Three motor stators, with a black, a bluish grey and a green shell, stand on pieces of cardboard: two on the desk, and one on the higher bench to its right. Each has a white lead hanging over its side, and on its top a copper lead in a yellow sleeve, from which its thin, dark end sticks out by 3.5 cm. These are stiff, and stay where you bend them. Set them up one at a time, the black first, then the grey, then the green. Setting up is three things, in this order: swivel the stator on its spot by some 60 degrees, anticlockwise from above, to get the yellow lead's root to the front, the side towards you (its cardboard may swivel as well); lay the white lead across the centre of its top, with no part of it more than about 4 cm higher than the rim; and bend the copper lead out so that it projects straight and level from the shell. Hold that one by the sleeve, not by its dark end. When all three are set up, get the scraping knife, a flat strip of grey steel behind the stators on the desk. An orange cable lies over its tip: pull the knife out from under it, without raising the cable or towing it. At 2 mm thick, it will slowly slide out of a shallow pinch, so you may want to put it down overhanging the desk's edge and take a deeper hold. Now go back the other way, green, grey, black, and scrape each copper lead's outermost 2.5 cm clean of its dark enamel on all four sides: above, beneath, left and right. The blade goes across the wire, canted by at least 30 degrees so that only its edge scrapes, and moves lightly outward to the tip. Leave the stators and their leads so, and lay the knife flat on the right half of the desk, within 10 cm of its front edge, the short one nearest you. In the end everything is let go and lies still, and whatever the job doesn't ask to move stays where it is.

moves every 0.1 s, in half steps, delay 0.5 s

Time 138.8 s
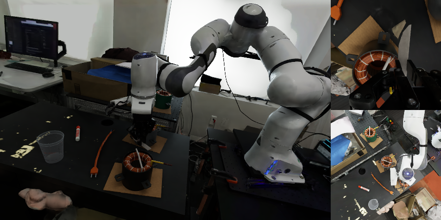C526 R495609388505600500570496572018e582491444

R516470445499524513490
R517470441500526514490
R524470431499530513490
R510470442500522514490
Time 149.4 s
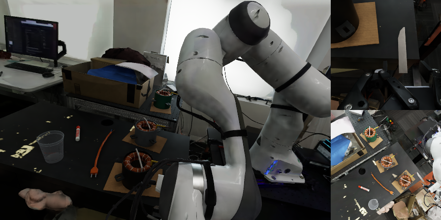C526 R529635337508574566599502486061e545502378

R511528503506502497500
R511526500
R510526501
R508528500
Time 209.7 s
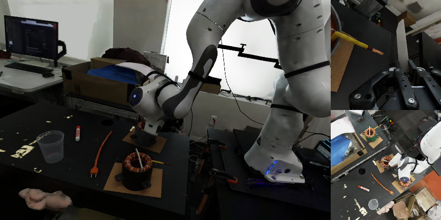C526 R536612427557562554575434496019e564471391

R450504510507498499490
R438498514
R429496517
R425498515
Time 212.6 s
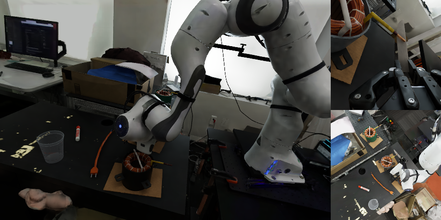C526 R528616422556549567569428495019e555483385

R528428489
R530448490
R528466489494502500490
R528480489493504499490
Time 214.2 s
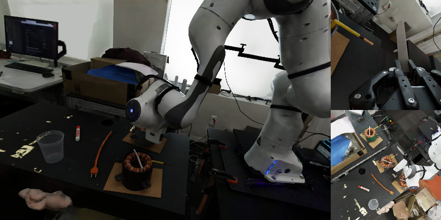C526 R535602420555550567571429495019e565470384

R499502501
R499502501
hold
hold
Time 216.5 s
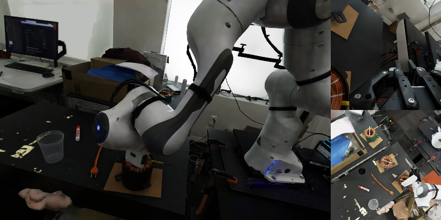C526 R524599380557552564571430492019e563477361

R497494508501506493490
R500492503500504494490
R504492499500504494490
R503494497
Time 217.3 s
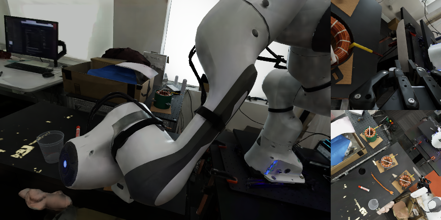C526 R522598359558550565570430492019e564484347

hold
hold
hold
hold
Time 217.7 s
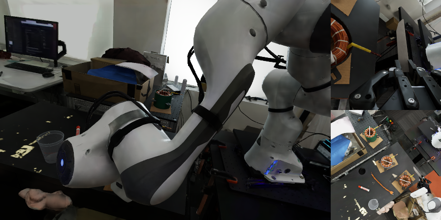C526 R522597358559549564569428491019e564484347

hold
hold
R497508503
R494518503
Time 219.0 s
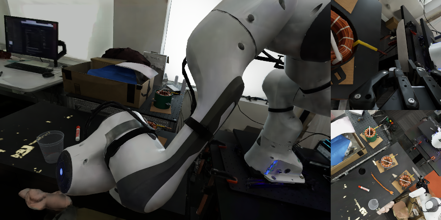C526 R521603359560548564568428491019e561489346

R497532494
R506524494
R511522494
R518522493
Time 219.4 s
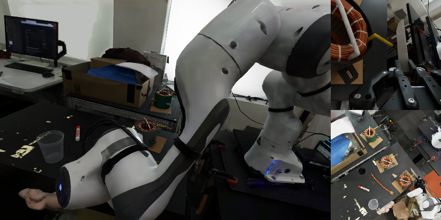C526 R520612360560548564568427490019e558496345

R525522494
R530522496
R534520497500498506490
R534518497500498506490
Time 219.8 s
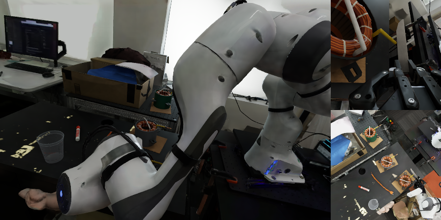C526 R520615359560547564567427491019e557498344

R537514497500498506490
R540512497499498507490
R542510497499500507490
R540512497499500507490
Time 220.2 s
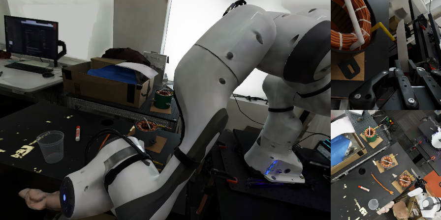C526 R523617358561547564567426491019e557498344

R541516499499500507490
R531522500499500507490
R523526500499500507490
R506520503500500508490
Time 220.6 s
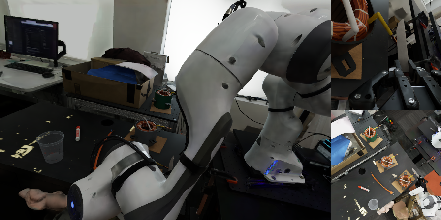C526 R526619358560547565567426491019e558498343

R493518504501500507490
R472510506501500507490
R452506508500500506490
R432500511
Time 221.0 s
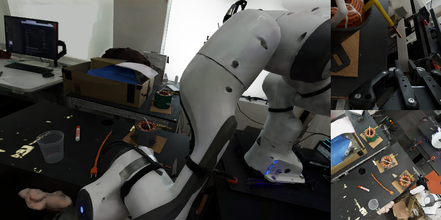C526 R530622357560547564567426492019e558497343

R422494515
R429492517
R438492514
R456490513503496500490
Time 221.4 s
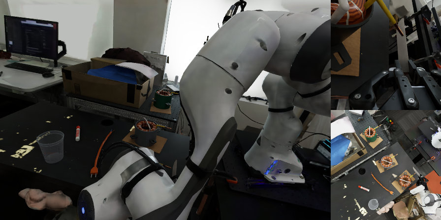C526 R529623357560548564568427492019e558498343

R470484510504494499490
R483478508506494500490
R492474508506494500490
R497476508504494501490
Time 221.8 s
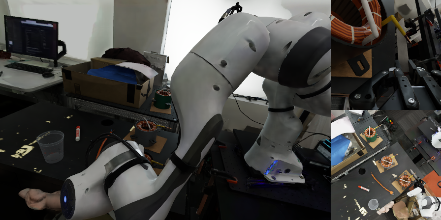C526 R520622358560550562569428491019e556501345

R504478510504492501490
R511478508504492501490
R520476509504492501490
R528476509504494501490
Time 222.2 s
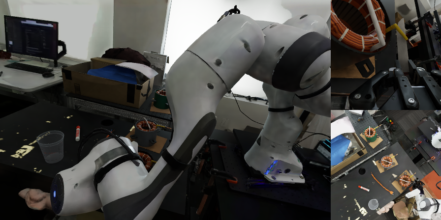C526 R517620358561550562569428491019e555503345

R534476509504494501490
R535478510503494503490
R537480509503496503490
R535482507501496504490
R537484506503496506490
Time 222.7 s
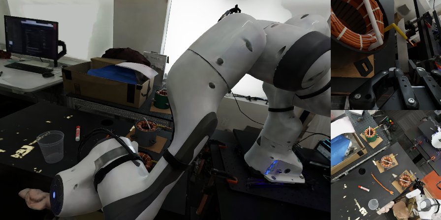C526 R517619357561550562568428491019e555502345

R540488503501496507490
R542490503501496507490
R548492503500496508490
R551494503499498507490
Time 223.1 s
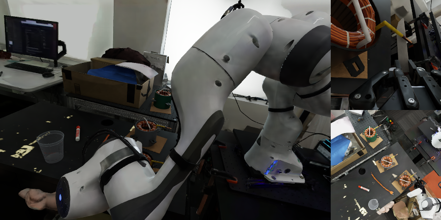C526 R521618358561548563567426491019e556500344

R548488506484498510490
R545484509472500511490
R540474511456502513490
R538466516448502513490
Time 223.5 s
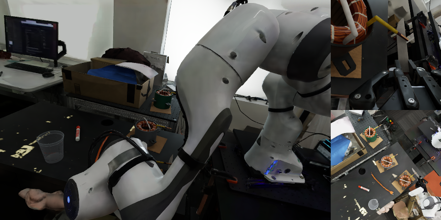C526 R525617357561548563567426491019e558497344

R535462518442502513490
R537460520441502511490
R538464518439502513490
R538468518439500513490
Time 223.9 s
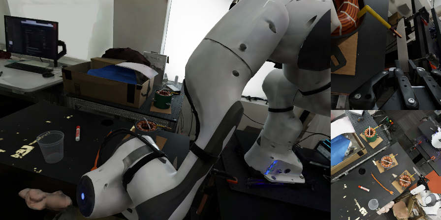C526 R530618357559553561568427496019e561490346

R535470518441500514490
R533472518441498514490
R530472518441498514490
R527474518441498514490
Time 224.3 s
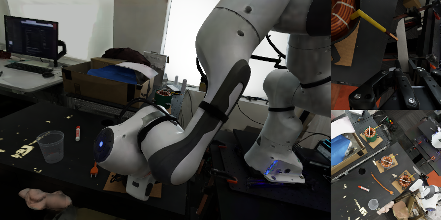C526 R531614359558569543571431514019e565477356

R525476520443500514490
R523478523443500514490
R521480521445500515490
R520482523443500517490
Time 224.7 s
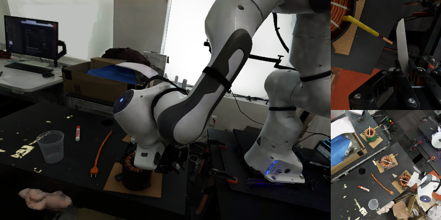C526 R533610361556581520574441531019e572466367

R518484521449498517490
R517486520456498516490
R517488517462498513490
R518488513465498513490
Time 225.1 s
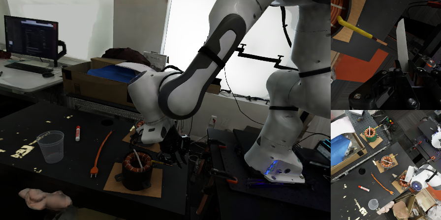C526 R535607365553585495577455545019e577461375

R520488511465498510490
R520486511465498510490
R518488510473500507490
R517492506484500504490
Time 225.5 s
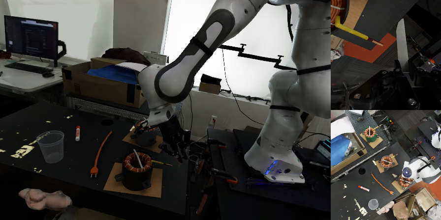C526 R535605368548583473579472554019e579459382

R517496500492498503490
R516498496
R514500494
R514500494
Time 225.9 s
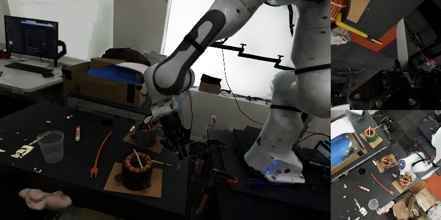C526 R535604371545579459580485558019e579458386

R514500497
R510500499
R506498500
hold
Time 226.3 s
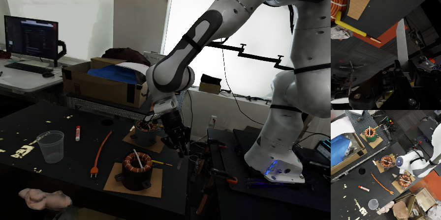C526 R536603371544578455580488558019e579458387

R499496501
R497498503
hold
R499502504
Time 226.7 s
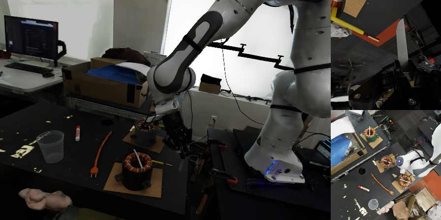C526 R537604371545577454580489559019e580458387

R499504501
R499504501
hold
hold
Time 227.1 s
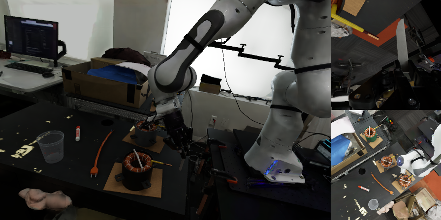C526 R538603371544577454580489559019e580458387

hold
R493502507490502501490
R486502514480502503490
R473502518475502503490
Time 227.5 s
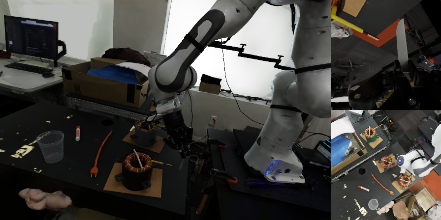C526 R538603371544577454580489559019e581458387

R462504521470502501490
R439504513476500499490
R424504503484498496490e442546538
R421506494490498496490e445546535
R425506490492496494490
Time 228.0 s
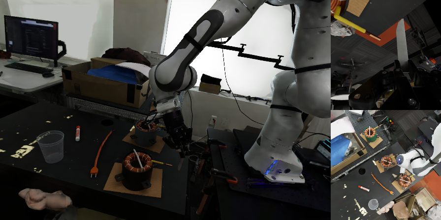C526 R537603371542577451581493559019e580458388

R445504490494498492490
R460504489496498490490
R475504483499498490490
R484504476499498490490e480520523
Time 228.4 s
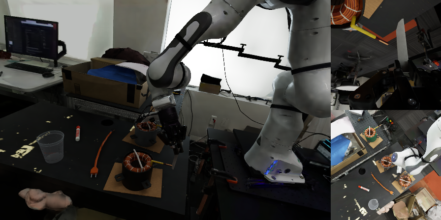C526 R529603374539574444582501558019e576461391

R492502475499498490490e486516525
R496502479499498493490
R503504489500498494490
R508506494500498494490
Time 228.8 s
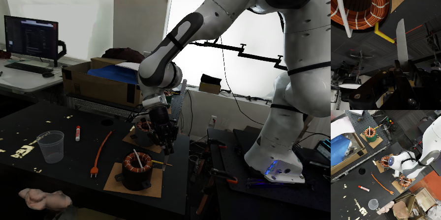C526 R521603371538573443581503558019e572464393

R517508494503498494490
R523508494503498494490
R527506490e507498521
R528504492e511494523
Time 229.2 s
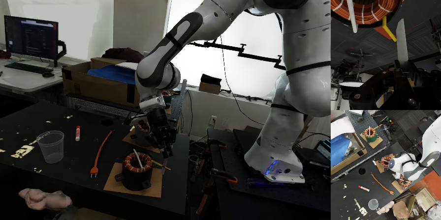C526 R521602367539571442581502558019e572465394

R530500493
R537498494
R541496493504498496490
R538496493
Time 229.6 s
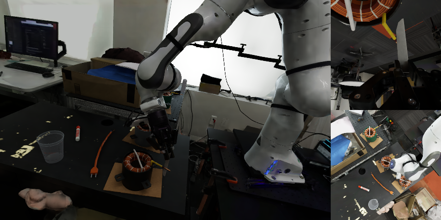C526 R522603365540571442581502558019e572465394

R537494489e524484510
R534492486e524484513
R525492480
R517492477
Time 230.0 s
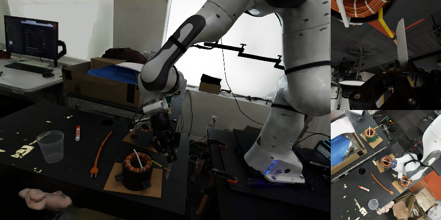C526 R525604363540570441582502558019e573464396

R503494483
R490494487
R472494500
R456494513
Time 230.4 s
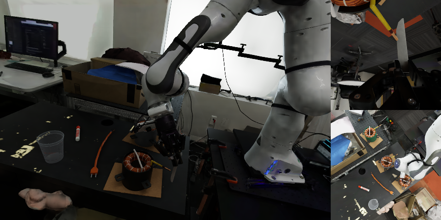C526 R530604360541570441581501558019e575463396

R435494523e474528537
R422496530e465538544
R426500531500498494490
R435504528496496493490
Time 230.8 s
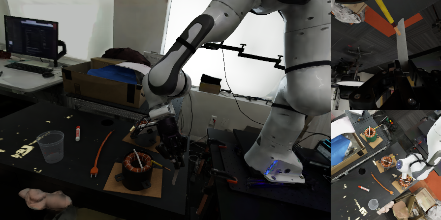C526 R531604357541571442581501558019e575462396

R455506525497496492490
R472504525497496492490
R487504530497496492490
R497500534497496492490
